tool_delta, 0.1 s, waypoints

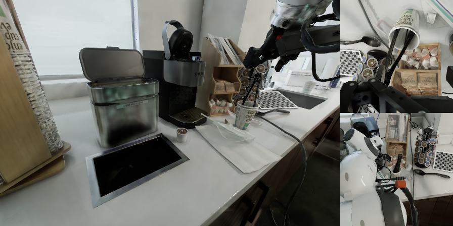R 325 60 491, 20 82 54, -97 22 3, 88. Camera 331, 2 42 91, 100 -4 0

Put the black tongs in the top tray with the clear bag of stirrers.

R493498517508491514500
